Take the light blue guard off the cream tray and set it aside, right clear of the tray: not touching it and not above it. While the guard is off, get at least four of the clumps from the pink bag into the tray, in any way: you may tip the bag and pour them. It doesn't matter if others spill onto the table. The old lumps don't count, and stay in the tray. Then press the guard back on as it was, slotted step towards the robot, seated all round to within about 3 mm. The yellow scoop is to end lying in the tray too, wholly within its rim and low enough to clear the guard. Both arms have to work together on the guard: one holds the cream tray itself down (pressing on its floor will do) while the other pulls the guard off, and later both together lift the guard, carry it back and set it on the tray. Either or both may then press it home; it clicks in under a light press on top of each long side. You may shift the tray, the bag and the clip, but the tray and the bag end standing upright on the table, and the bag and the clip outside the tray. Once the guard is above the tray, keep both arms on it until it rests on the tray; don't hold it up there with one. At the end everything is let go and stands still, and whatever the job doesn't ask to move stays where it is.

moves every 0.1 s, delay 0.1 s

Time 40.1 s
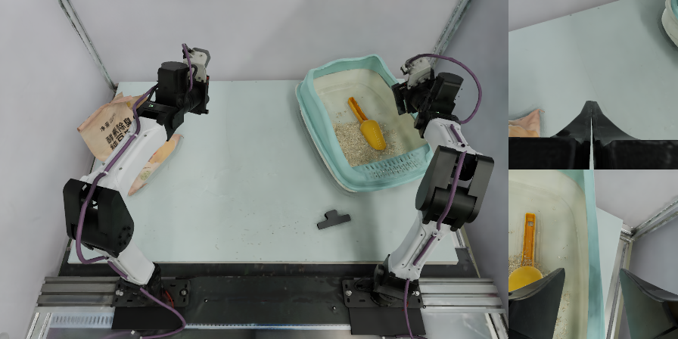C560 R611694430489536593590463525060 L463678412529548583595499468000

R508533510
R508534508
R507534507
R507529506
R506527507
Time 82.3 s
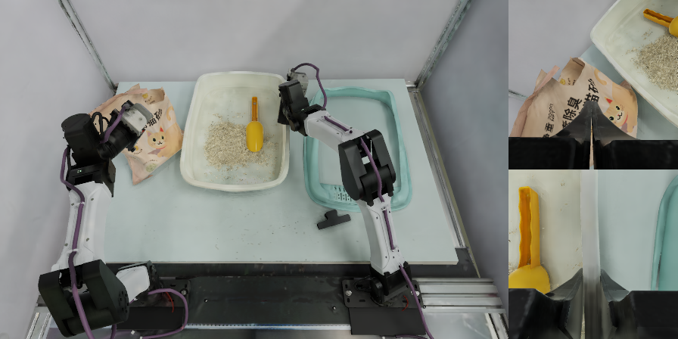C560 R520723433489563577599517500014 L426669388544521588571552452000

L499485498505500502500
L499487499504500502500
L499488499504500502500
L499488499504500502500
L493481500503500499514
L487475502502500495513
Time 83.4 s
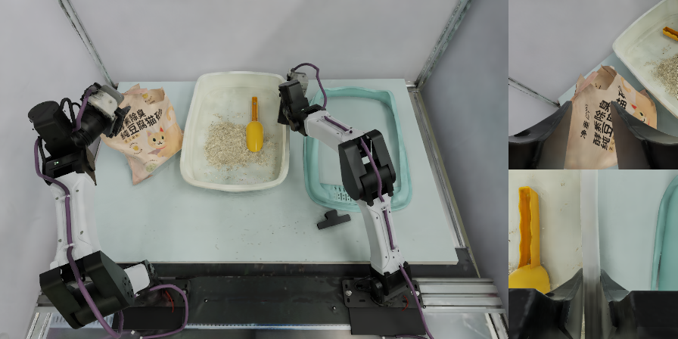C560 R520723433489563577599517500014 L413654390541512591578547459048

L469499506490506472511
L476506505492506475508
L482506505494506479500
L487502504497506483500
L488500504499505487500
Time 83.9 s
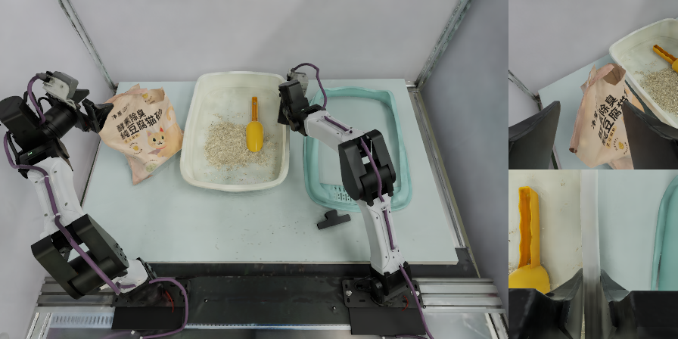C560 R520723433489563577599517500014 L400655393544508589587519455066

L489500503499504490500
L491501503499503492500
L492502502499503492500
L492502503499503493500
L491504502499502493500
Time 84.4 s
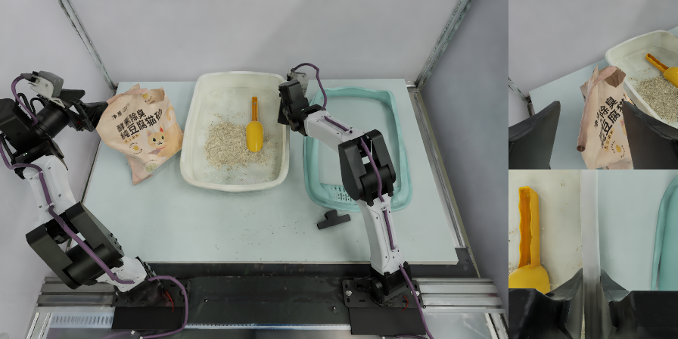C560 R520723433489563577599517500014 L396656395546503589588510454066

L490506503498502493500
L492505502498502494500
L495506501498502495500
L497505500498502497500
L498503500499502498500
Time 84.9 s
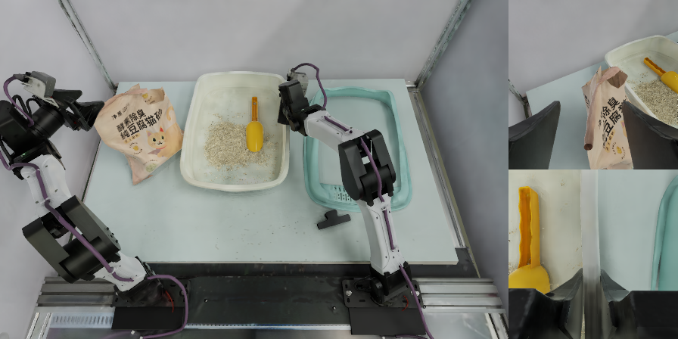C560 R520723433489563577599517500014 L394656395547502588588506453066

L498504500498501498500
L497504500498501498500
L497504500498501498500
L498503500
hold
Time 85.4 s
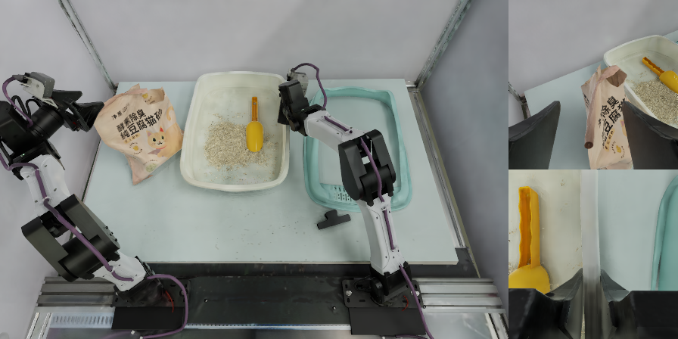C560 R520723433489563577599517500014 L393658395548502588588504452066

hold
L501498500
hold
hold
hold
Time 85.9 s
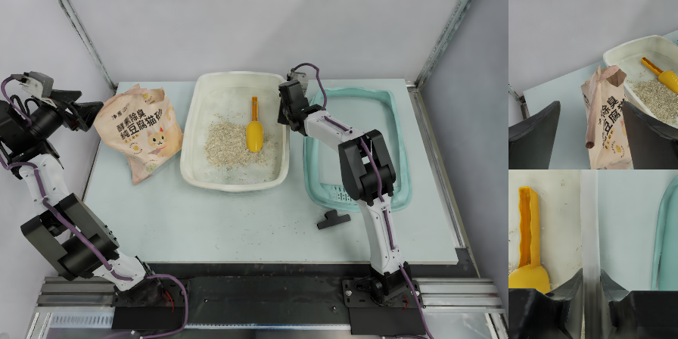C560 R520723433489563577599517500014 L393657395548502588588504452066

hold
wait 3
L503509503499500499500
L505519506
L507533511497499498500
L509547515496499498500
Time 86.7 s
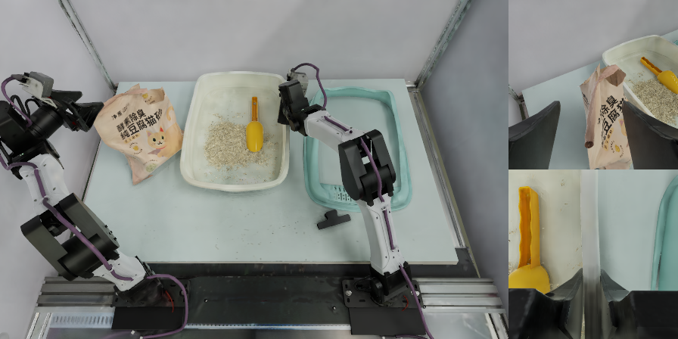C560 R520723433489563577599517500014 L394658395549502587587503451066

L507544514496499497500
L505541514497498499500
L504532512
L505529512501498502500
L505524509
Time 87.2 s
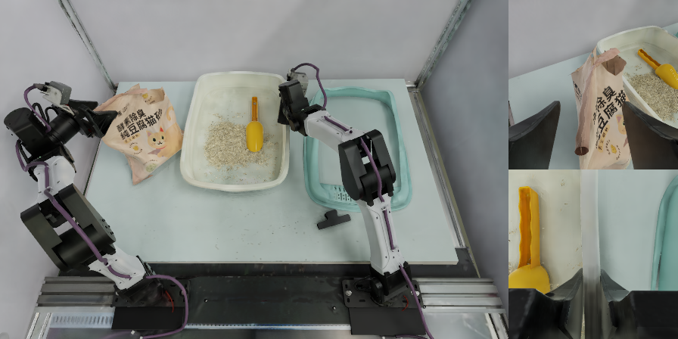C560 R520723433489563577599517500014 L397671399550505587587497450066

L503522508501498502500
L502519507502497502500
L503518507502498502500
L504519507
L503518506
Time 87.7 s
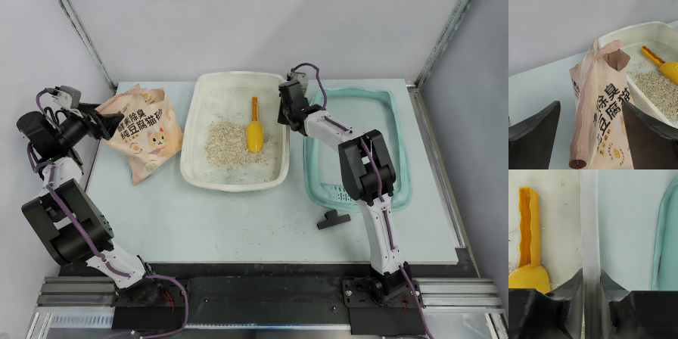C560 R520723433489563577599517500014 L398677402549505587587498451066

L503517505
L503516504
L503516504
L503514503
L502512502
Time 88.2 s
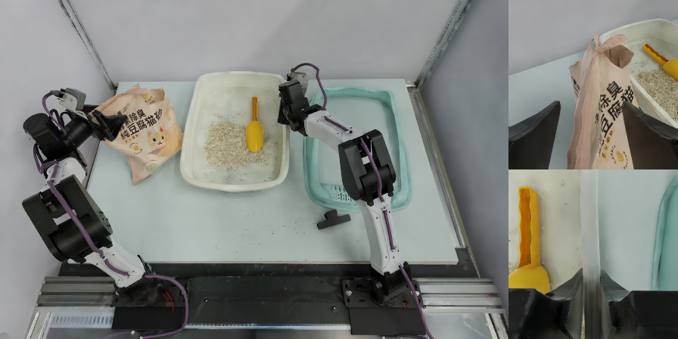C560 R520723433489563577599517500014 L399680403549505587587498451066

L502510501
L502509501
L502510501
L502510501
L502509500
